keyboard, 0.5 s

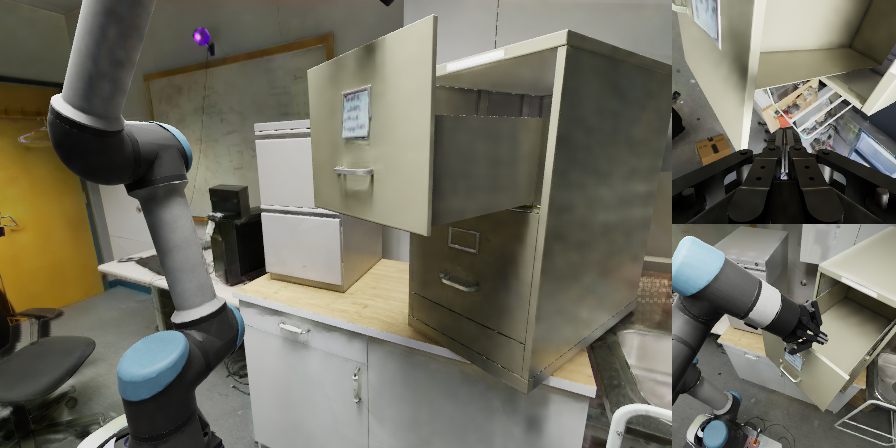R 82 -230 565, 75 66 -3, 54 -57 62, 1. Camera 580, -1 23 97, 100 4 0

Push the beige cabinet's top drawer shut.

> a37 f93 s36 i11 e7 l2 x1
